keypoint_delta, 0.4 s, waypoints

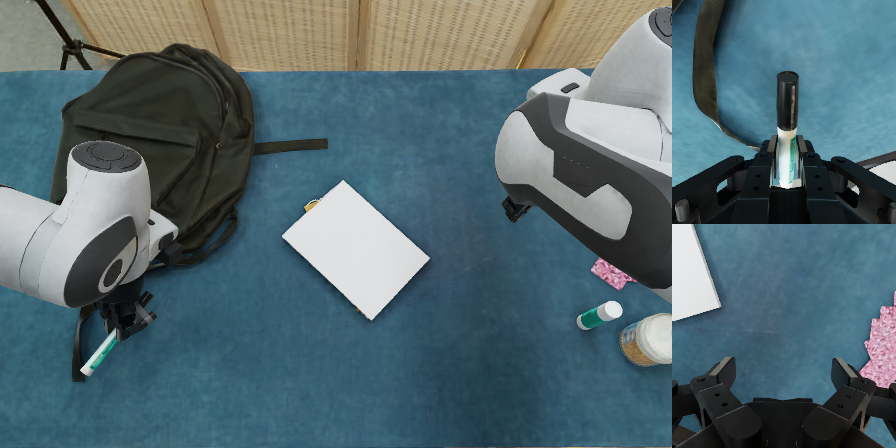R 290 643 305, -1 100 0, 87 0 49, 85. L -327 761 149, -25 89 -38, 84 0 -55, 15. Camera 834, 0 92 39, 100 0 0

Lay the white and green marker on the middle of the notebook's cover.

R500500500 L653489561478499509505499495
